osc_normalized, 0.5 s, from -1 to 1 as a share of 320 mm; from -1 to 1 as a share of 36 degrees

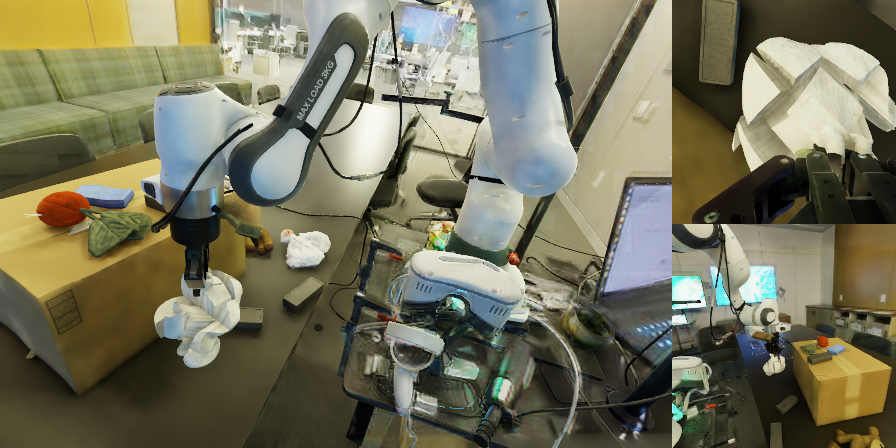R 483 287 247, 0 2 -100, -50 87 2, 9. Camera 180 661 691, 17 -84 -52, -95 -28 15

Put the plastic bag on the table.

[0.080, 0.055, -0.305, -0.001, 0.005, -0.091, 1.00]
